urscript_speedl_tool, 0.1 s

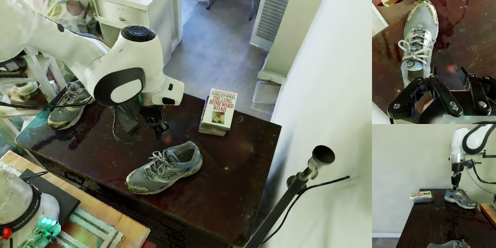R -92 648 431, 1 100 -2, -58 2 81, 46. Camera 806, 0 82 58, 100 0 0

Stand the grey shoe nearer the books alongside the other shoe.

speedl(in_tool([-0.060, -0.202, 0.028, 0.00, -0.01, 0.14]), a=5)
rq_move(120)
